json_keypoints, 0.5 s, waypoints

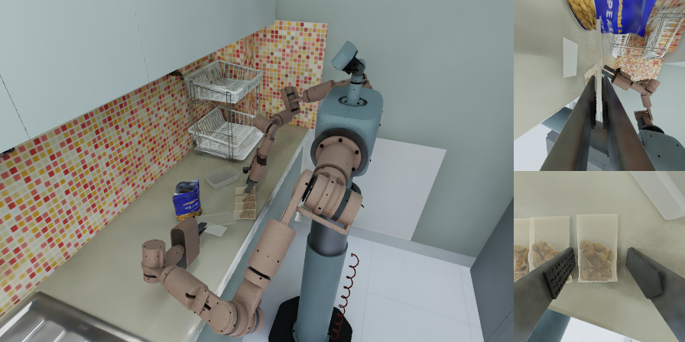R 423 -113 32, 32 13 -94, 36 -93 -1, 65. L 431 295 129, 11 -94 -33, 15 -31 94, 5. Camera -70 995 951, 31 -76 -56, -93 -38 0
{"right": {"points": [385.1, -128.1, 145.0, 407.9, -72.8, 32.5, 438.5, -152.3, 31.9]}, "left": {"points": [417.6, 407.9, 168.5, 433.1, 291.5, 141.0, 429.3, 299.1, 117.8]}}

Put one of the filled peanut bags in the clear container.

{"right": {"points": [385.2, -128.7, 138.6, 407.6, -73.1, 26.2, 438.6, -153.0, 25.5]}, "left": {"points": [417.7, 407.9, 168.7, 432.7, 292.2, 138.9, 429.6, 298.4, 120.1]}}
